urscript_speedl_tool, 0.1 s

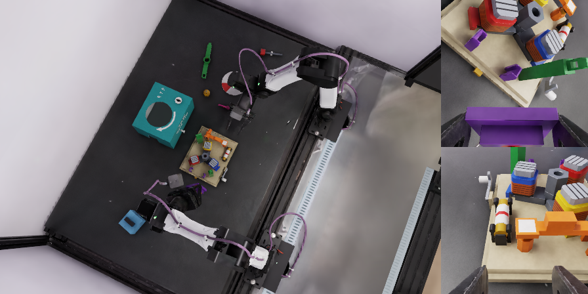R 55 1307 363, -42 37 -83, -90 -3 44, 40. L -93 1268 133, 38 69 62, 82 -56 11, 53. Camera 1369, 0 98 22, 100 0 0

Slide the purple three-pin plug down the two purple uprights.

speedl(in_tool([0.000, 0.000, 0.000, 0.00, 0.00, 0.00]), a=5) # right
rq_move(138) # right
speedl(in_tool([0.024, 0.007, 0.024, -0.06, 0.15, 0.68]), a=5) # left
rq_move(220) # left
